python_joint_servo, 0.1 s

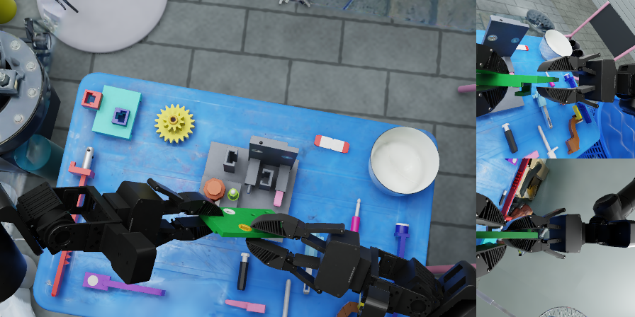R joints 9 -24 24 -69 18 -62 25, 256 -26 176, 32 95 -2, 83 -27 50, 21. L joints -5 53 -45 -110 -15 -12 -36, 281 41 167, 9 -80 -59, -83 26 -49, 12. Camera 172 0 1089, 21 0 -98, 1 -100 0
right.servo_j([0.164, -0.425, 0.415, -1.203, 0.309, -1.083, 0.444])
right.gripper.move(0.021)
left.servo_j([-0.094, 0.922, -0.777, -1.913, -0.266, -0.214, -0.634])
left.gripper.move(0.012)

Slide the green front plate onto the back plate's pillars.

right.servo_j([0.133, -0.413, 0.418, -1.119, 0.331, -1.132, 0.418])
left.gripper.move(0.000)
